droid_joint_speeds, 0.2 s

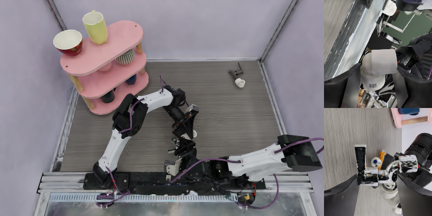R joints 92 68 23 14 46 -46, 126 -29 129, 69 63 -37, 49 -3 87, 60. L joints -43 131 100 -69 70 -7, 165 -68 131, -69 -64 -33, -1 -45 89, 49. Camera -198 32 991, 52 2 -86, 0 -100 -2

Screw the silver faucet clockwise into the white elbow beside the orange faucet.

[0.07, 0.35, -0.16, 0.88, 0.26, -0.27, 0.79, 0.01, -0.01, -0.03, 0.01, 0.03, 0.01, 0.95]
